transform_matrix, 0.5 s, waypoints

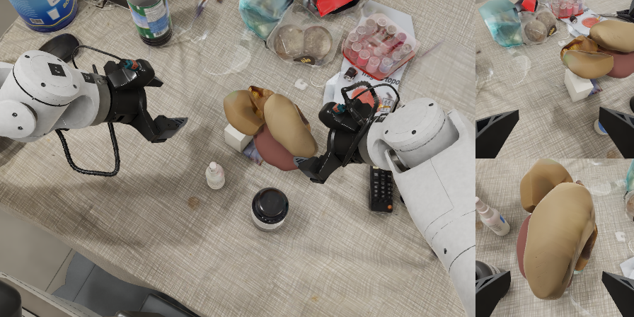R 464 -162 159, 9 56 -82, 99 -15 0, 89. L 395 91 207, 55 -32 -77, -50 -87 0, 90. Camera 137 -177 951, 28 15 -95, 46 -89 0
right matrix: 0.120 0.989 0.087 0.464 0.814 -0.148 0.562 -0.162 0.568 0.003 -0.823 0.159; gripper: 0.089
left matrix: 0.666 -0.499 0.555 0.395 -0.384 -0.866 -0.319 0.091 0.640 0.000 -0.768 0.207; gripper: 0.090

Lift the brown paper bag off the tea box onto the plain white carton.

right matrix: 0.123 0.989 0.087 0.465 0.811 -0.151 0.566 -0.153 0.573 0.001 -0.820 0.147; gripper: 0.034
left matrix: 0.665 -0.500 0.554 0.395 -0.384 -0.866 -0.319 0.091 0.640 0.000 -0.768 0.207
